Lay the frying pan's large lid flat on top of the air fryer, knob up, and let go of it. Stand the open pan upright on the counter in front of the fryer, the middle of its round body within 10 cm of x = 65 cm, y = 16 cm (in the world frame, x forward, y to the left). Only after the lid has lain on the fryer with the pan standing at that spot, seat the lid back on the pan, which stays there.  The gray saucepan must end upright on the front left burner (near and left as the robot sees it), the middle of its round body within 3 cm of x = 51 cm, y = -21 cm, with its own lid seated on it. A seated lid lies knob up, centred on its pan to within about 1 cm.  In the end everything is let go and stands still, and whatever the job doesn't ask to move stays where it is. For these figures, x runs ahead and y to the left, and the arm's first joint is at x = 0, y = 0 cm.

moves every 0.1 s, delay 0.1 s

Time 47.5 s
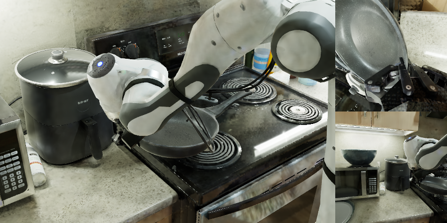C530 R476669499519588543428542445010e559558424

R471504468502497500490
R470504468503497499490
R469504469503497499490
R467504469503496499490
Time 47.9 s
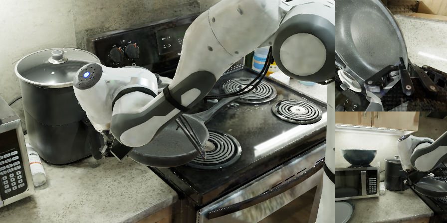C530 R468670488517588544431543441010e557558422

R466504470503496499490
R465505471503496500490
R464507473503497500490
R463508474503498500490
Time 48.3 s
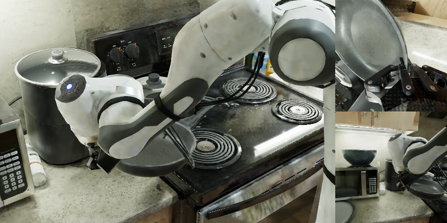C530 R460670478515588545435543437010e554559420

R461511476504498499490
R459513477504499499490
R457515480504499499490
R455517483503499500490
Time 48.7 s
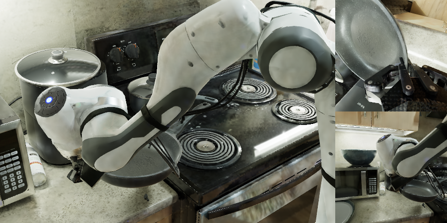C530 R449673468513588546438544435010e547563419

R454520487503500500490
R454521490503501500490
R454523492504501500490
R453525493504502500490
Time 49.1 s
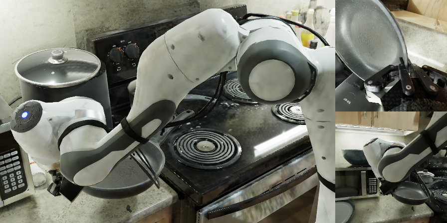C530 R438678462512588546439543433010e538569419

R452526493504502500490
R452527493503502500490
R454531495503502500490
R459532497503502500490
